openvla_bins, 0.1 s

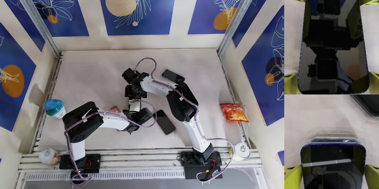R -42 2 1064, -14 25 96, 99 6 13, 71. L -43 100 1030, -2 -27 96, 100 1 2, 75. Camera 952, -1 -51 -86

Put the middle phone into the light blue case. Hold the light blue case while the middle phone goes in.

128 128 129 128 129 127 154 128 128 128 128 128 128 165
